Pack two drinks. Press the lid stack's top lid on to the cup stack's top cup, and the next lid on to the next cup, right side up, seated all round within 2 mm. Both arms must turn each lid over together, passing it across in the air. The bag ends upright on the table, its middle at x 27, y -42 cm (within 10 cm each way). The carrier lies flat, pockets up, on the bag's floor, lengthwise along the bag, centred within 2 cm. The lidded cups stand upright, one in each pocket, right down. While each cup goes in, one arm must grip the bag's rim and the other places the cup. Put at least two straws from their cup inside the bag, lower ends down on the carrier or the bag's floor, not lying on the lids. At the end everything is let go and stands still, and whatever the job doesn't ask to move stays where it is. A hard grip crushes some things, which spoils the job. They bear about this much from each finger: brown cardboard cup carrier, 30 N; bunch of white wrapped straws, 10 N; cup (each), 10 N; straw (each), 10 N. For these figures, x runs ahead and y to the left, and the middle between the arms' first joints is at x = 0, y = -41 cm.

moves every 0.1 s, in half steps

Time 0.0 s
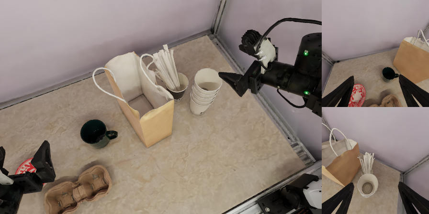C564 R545608339433538564562482576095 L422613282487533594599497514095

R479498488492506498492 L503520493491512505500
R459496474484512497492 L504540486480526510500
R421490452472522494478 L509566476467542518500
R397474437463534494483 L508584468459554523500
R390468434457546493472 L515594463454564527500
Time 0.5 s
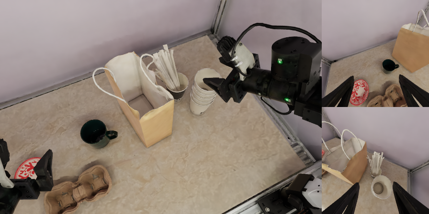C564 R529607330436549560563488577069 L421621279499545589600505499095

R398476435450556490483 L525600461450572528500
R414508452449560487476 L527602460450574528500
R422534464452560485486 L528592458451576526500
R458560487465550486489 L526582457455576526500
R481566507478538490500 L524578454455576526500
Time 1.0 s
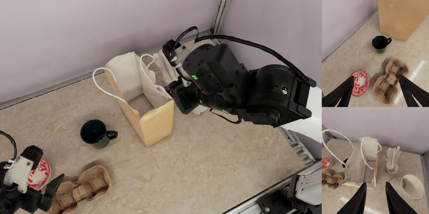C564 R506610321454569556578501562041 L423640273520573566590512458095

R512542512489526495500 L522580453455576526500
R515510511497518501500 L519582449453576525500
R512498508499512502500 L516582446452574522500
R511496505502510501500 L514580445452572522500
R511496505502508501500 L514570447456566519500
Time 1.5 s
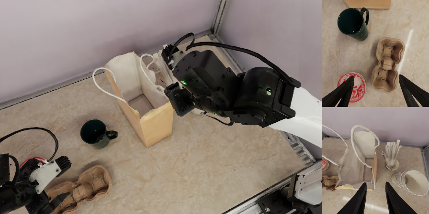C564 R507614321458571557582503557041 L425657267529591531564506423095

R511496505503508499500 L512560450460560519500
R511498505503506499500 L509536460474544514500
R507498503 L508514468483528508500
R505498503 L504496478492516503500
R503496499 L502490486496508500500
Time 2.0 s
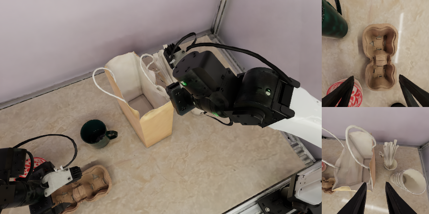C564 R508614322461571559584502554041 L426664262527595513547499412095

R501496498 L502490490496506500500
R501496498 L502490492
R503496499 L503492493
R501496498 L503496493
R501496498 L503500495
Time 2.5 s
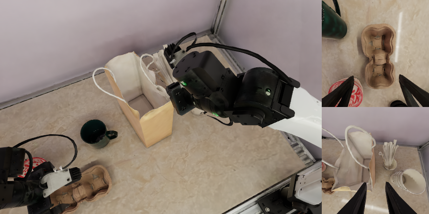C564 R508614322461571559584501554041 L426663262527596512545498411095

R501496498
R501496498
R501496498
R501496498
R501496498
hold
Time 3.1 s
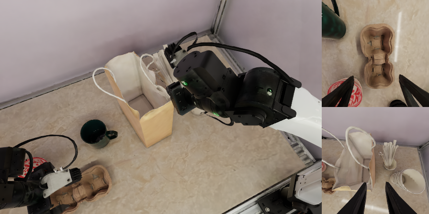C564 R508613322461570559584502554041 L426663261527596511545498411095

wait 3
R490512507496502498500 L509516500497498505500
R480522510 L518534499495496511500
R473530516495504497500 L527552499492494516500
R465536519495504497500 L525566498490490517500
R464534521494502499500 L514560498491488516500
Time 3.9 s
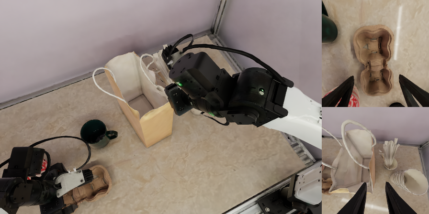C564 R507617323463572558584500554040 L431669261521597507543497410095

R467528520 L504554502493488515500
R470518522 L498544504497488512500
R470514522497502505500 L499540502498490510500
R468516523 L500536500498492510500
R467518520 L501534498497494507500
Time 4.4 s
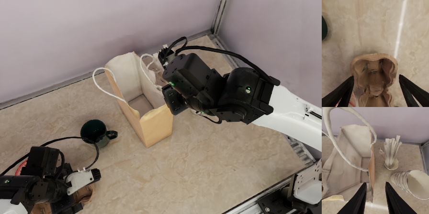C564 R505621325465574557585499553040 L433675262515599505546498411095

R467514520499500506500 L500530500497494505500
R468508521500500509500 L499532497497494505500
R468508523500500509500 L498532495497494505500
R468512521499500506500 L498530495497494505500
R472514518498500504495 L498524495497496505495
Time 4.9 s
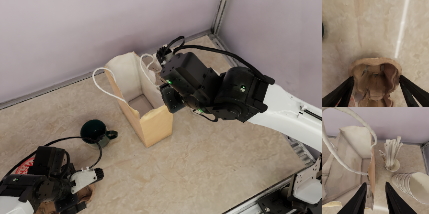C564 R504622326464574557585500553040 L433677263513599505547499412094

R474514514498500504495 L497524492497496503495
R474508512500500504494 L497522492497496503494
R477502511499500506494 L498522490495496502494
R477502511499500506494 L498522490495496502494
R480502510500500504494 L499522488495496502494
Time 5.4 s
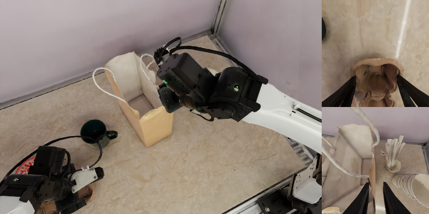C564 R502623327464574557585501553030 L433677263512599506547500412084

R485500509500500504494 L500522487493496501494
R491496505500500504494 L498522486493498501494
R497494501501500503494 L498522486493498501494
R500496500501500503494 L498520486493498501494
R501498498500500500494 L497518488493498501494
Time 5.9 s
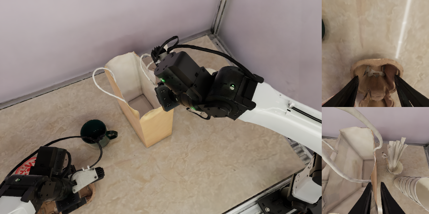C564 R500623328462573557585502553020 L433678263512599507548500412075

R501498498500500500494 L497516488495498502494
R503500497500500500494 L497516488493498501494
R503500497500500500494 L497516488493500501494
R503500497500500500495 L497516488495500502494
R503500497498500499495 L496514489495500502494
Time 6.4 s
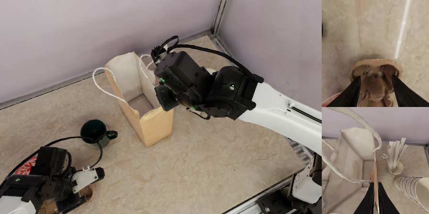C564 R500623328462573557585502553009 L434678263513599506548499412065

R503500497500500500495 L495514491497500503495
R503500497501500498495 L494514493
L494514493
L494512495
L494512495
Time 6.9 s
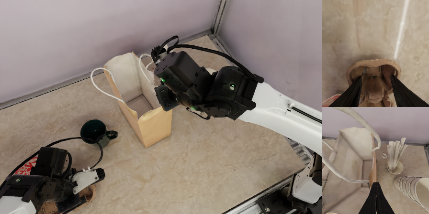C564 R500623328462573557585502553002 L434678262513599505548498412062

L493512497
L493512497
R504502500 L491512496
R504502500 L490512498
R504500500 L490512498
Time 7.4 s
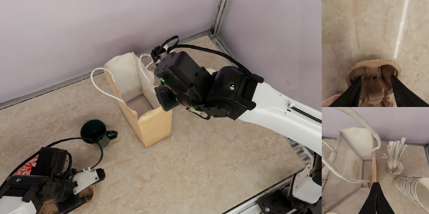C564 R500623328462573557585502553002 L435678262514599504548497412062

R504502502 L490510498
R504500502 L490510498
R504500502 L490512498
L490510498
L492486498
L494462499
L476438489503496499500
L460414482507492494500
